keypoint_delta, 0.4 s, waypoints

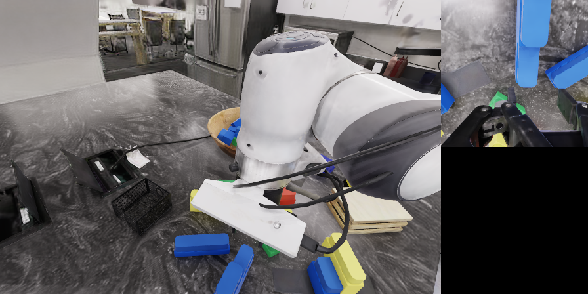R 74 378 238, 1 100 0, -87 0 50, 51. Camera 496, 3 58 81, 100 -5 0

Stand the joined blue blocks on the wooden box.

R500490494493500503506500495
